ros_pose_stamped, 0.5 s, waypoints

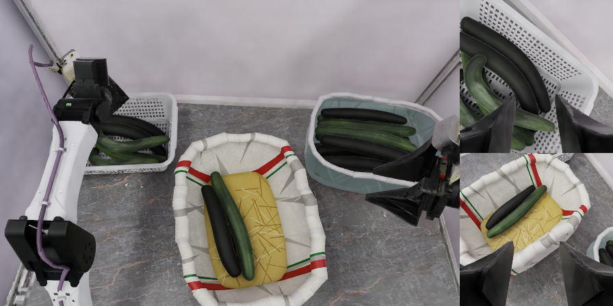R 280 -225 414, 42 85 -31, 89 -45 -3, 50. L 599 327 223, 73 31 -60, 58 -76 31, 43. Camera 70 20 888, 49 -1 -87, 0 -100 1
right_pose: {position: {x: 0.2796, y: -0.2254, z: 0.4135}, orientation: {x: -0.694, y: -0.419, z: -0.493, w: 0.316}}
right_gripper: {position: 0.0498}
left_pose: {position: {x: 0.5993, y: 0.3271, z: 0.2226}, orientation: {x: -0.825, y: -0.349, z: -0.444, w: 0.002}}
left_gripper: {position: 0.0430}

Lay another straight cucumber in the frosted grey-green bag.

right_pose: {position: {x: 0.2794, y: -0.2251, z: 0.4137}, orientation: {x: -0.695, y: -0.418, z: -0.492, w: 0.317}}
right_gripper: {position: 0.0506}
left_pose: {position: {x: 0.6002, y: 0.3160, z: 0.2434}, orientation: {x: -0.825, y: -0.328, z: -0.460, w: -0.021}}
left_gripper: {position: 0.0432}
